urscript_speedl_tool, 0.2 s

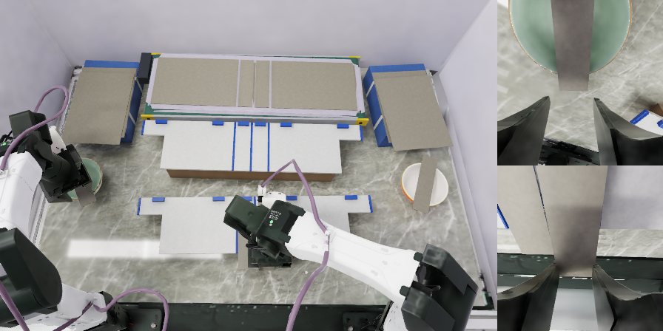R 41 819 131, -2 100 9, 100 2 2, 38. L -408 804 293, -12 97 19, 87 1 50, 49. Camera 914, 0 91 41, 100 0 0

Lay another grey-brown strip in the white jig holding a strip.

speedl(in_tool([-0.001, 0.003, 0.007, -0.02, 0.01, -0.01]), a=5) # right
rq_move(176) # right
speedl(in_tool([0.000, 0.000, 0.000, 0.00, 0.00, 0.00]), a=5) # left
rq_move(111) # left
